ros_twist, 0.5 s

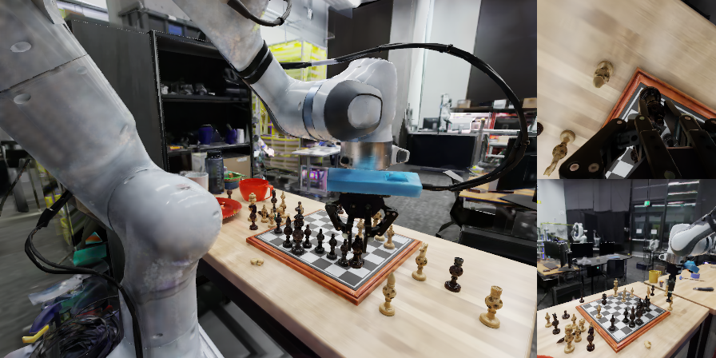R 343 -142 128, 2 1 -100, -50 87 -1, 20. Camera -109 -381 387, 65 72 -24, 75 -67 0

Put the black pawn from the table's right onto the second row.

twist: {linear: {x: 0.032, y: 0.100, z: 0.038}, angular: {x: 0.00, y: 0.00, z: 0.26}}
gripper: {position: 0.000}
